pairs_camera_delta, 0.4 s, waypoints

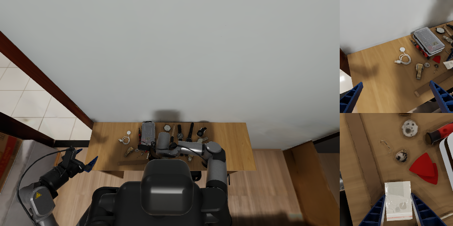R -127 296 1111, -35 44 83, 19 -83 53, 38. L -442 224 880, 34 -39 85, 92 34 -21, 101. Camera 1143, 0 -45 -89

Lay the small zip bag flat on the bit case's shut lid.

R: position x=-6 y=-38 z=-34 rotation rx=+1.2 ry=-0.3 rz=+0.0 grip=-4
